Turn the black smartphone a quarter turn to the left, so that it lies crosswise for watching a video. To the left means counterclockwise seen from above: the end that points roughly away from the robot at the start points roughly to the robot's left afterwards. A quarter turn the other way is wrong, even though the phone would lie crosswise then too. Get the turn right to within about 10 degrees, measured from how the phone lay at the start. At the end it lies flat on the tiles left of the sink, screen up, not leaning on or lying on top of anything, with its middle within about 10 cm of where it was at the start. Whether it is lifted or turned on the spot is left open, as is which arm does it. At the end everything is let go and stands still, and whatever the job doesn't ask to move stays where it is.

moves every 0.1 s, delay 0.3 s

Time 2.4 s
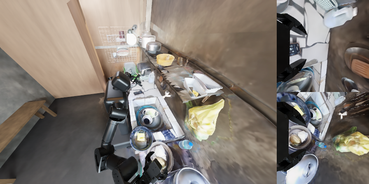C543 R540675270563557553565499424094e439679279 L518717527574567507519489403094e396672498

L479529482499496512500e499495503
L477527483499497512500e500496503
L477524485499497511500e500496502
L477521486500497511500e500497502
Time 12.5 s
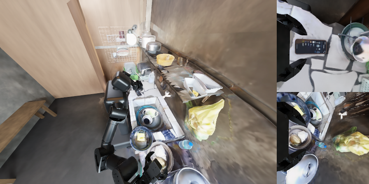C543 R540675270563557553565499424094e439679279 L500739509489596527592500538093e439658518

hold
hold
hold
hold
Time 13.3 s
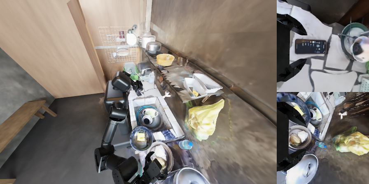C543 R540675270563557553565499424094e439679279 L500739509489596527592500538093e439658518

done
